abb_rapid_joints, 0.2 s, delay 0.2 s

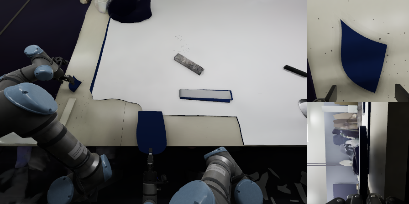R joints 29 -128 -120 -113 29 -90, 187 22 39, 100 0 1, 1 0 -100, 5. L joints -58 -123 -85 -62 90 40, 644 642 65, 0 0 -100, -15 -99 0, 86. Camera 121 1 875, 42 1 -91, 1 -100 -1
T_ROB_R: MoveAbsJ [29.0,-127.5,-119.9,-113.0,28.8,-89.9], vmax, fine, tool0;
T_ROB_R: g_MoveTo 4.5;
T_ROB_L: MoveAbsJ [-58.1,-122.8,-85.4,-61.8,90.2,40.4], vmax, fine, tool0;
T_ROB_L: g_MoveTo 86.0;

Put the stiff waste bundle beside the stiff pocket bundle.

T_ROB_R: MoveAbsJ [27.6,-118.3,-121.2,-108.0,29.1,-95.6], vmax, fine, tool0;
T_ROB_R: g_MoveTo 0.4;
T_ROB_L: MoveAbsJ [-58.0,-124.4,-86.5,-59.1,90.2,40.5], vmax, fine, tool0;
